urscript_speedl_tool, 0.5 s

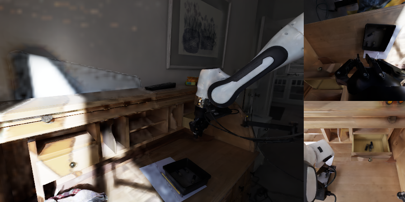R 238 334 710, -4 99 16, -85 5 -53, 26. Camera 539, 0 21 98, 100 0 0

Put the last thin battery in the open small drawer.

speedl(in_tool([0.012, 0.065, 0.094, 0.11, 0.15, 0.01]), a=5)
rq_move(174)
